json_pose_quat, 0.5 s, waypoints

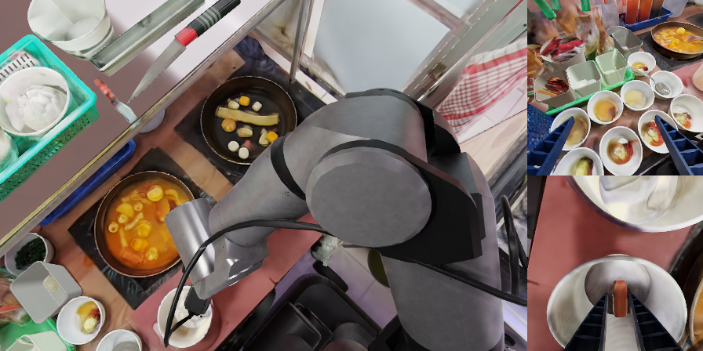R 296 -87 33, -3 7 -100, 92 39 0, 25. L 244 403 179, 73 -34 -59, -42 -91 0, 101. Camera 245 -159 721, 16 -17 -97, -72 -69 0
{"right": {"position": [0.296, -0.087, 0.033], "rotation": [0.034, -0.553, -0.833, -0.020], "gripper": 0.025}, "left": {"position": [0.244, 0.403, 0.179], "rotation": [0.097, 0.869, -0.194, 0.444], "gripper": 0.101}}

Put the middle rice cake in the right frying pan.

{"right": {"position": [0.300, -0.092, 0.124], "rotation": [0.033, -0.552, -0.833, -0.023], "gripper": 0.024}}
